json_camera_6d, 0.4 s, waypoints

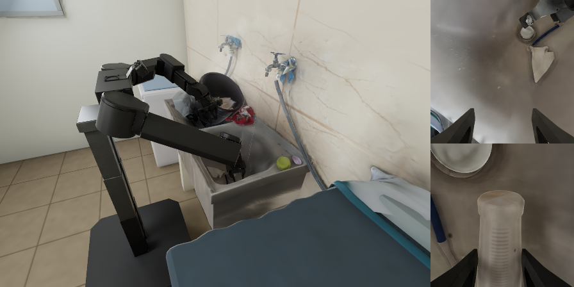R 126 192 1133, 23 88 42, 97 -22 -6, 40. L -12 -134 1180, 39 84 38, -52 54 -67, 53. Camera 855, 0 -83 -56
{"right": {"position": [0.126, 0.192, 1.133], "rotation": [-0.037, -0.426, 0.904, 0.973, -0.221, -0.064], "gripper": 0.040}, "left": {"position": [-0.012, -0.134, 1.180], "rotation": [0.762, -0.067, -0.644, -0.516, 0.540, -0.666], "gripper": 0.053}}

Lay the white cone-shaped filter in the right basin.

{"right": {"position": [0.125, 0.217, 1.143], "rotation": [-0.034, -0.410, 0.911, 0.973, -0.222, -0.063], "gripper": 0.035}, "left": {"position": [-0.012, -0.134, 1.180], "rotation": [0.764, -0.068, -0.642, -0.512, 0.541, -0.667], "gripper": 0.055}}
